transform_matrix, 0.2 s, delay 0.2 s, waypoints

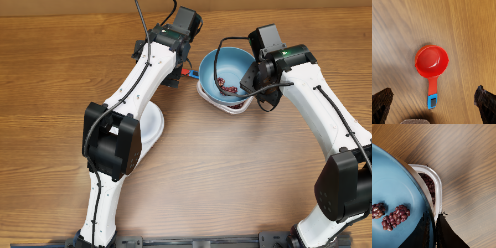R 391 -158 145, 24 2 -97, -56 -82 -16, 5. L 500 74 112, 39 14 -91, 91 -22 36, 90. Camera 31 28 897, 34 0 -94, -3 -100 -1
right matrix: 0.795 -0.556 0.243 0.391 -0.577 -0.817 0.019 -0.158 0.188 -0.155 -0.970 0.145; gripper: 0.005
left matrix: 0.151 0.907 0.393 0.500 0.965 -0.222 0.142 0.074 0.216 0.357 -0.909 0.112; gripper: 0.090

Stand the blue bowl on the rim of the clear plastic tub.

right matrix: 0.799 -0.555 0.232 0.394 -0.573 -0.819 0.015 -0.157 0.182 -0.145 -0.973 0.132; gripper: 0.000
left matrix: 0.151 0.907 0.394 0.500 0.964 -0.223 0.142 0.074 0.217 0.358 -0.908 0.112
